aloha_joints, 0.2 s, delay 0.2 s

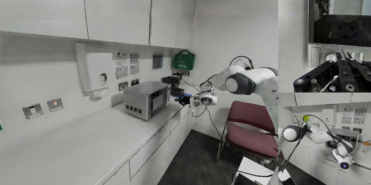R joints -18 35 -18 -102 115 115 -45, 736 -277 112, 91 37 -18, 16 9 98, 0. Camera 144 662 548, 74 -59 -32, -62 -78 0
[-0.313, 0.607, -0.319, -1.776, 1.999, 1.999, -0.787, 0.00]

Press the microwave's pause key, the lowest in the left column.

[-0.332, 0.643, -0.305, -1.732, 2.039, 1.983, -0.768, 0.00]
